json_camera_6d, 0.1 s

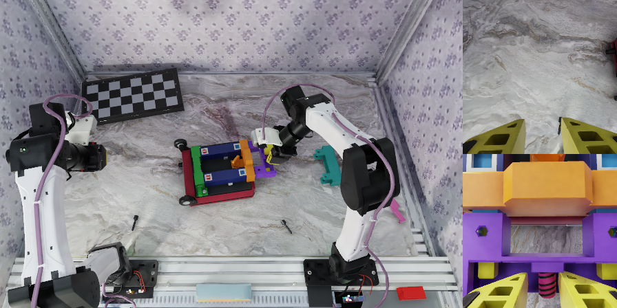R 114 5 980, -48 52 71, -17 -85 50, 22. L -342 11 802, 0 5 100, 100 -3 1, 24. Camera 953, 0 -50 -86
{"right": {"position": [0.114, 0.005, 0.980], "rotation": [-0.862, -0.120, -0.493, -0.169, -0.848, 0.502], "gripper": 0.022}, "left": {"position": [-0.342, 0.011, 0.802], "rotation": [-0.027, -0.998, 0.049, 1.000, -0.027, 0.006], "gripper": 0.024}}

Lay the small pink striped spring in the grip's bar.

{"right": {"position": [0.121, -0.001, 0.971], "rotation": [-0.866, -0.125, -0.484, -0.159, -0.848, 0.505], "gripper": 0.027}, "left": {"position": [-0.342, 0.011, 0.802], "rotation": [-0.027, -0.998, 0.049, 1.000, -0.027, 0.005], "gripper": 0.024}}
